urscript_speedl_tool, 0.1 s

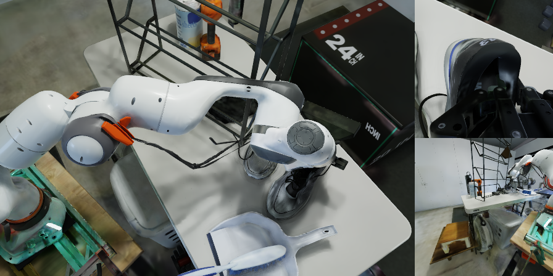R 347 835 425, 45 84 30, 76 -18 -62, 16. Camera 947, 0 86 51, 100 0 0

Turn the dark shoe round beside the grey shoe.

speedl(in_tool([-0.015, -0.013, 0.095, 0.00, 0.00, 0.00]), a=5)
rq_move(255)
